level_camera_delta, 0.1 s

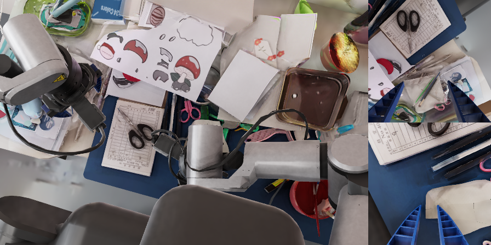R 24 1133 94, -8 100 6, 50 -1 86, 28. L -231 1004 231, 5 100 -6, -74 0 -67, 78. Camera 1152, 0 98 18, 100 0 0

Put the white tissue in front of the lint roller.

R500504500500500500499 L500500500500500500499
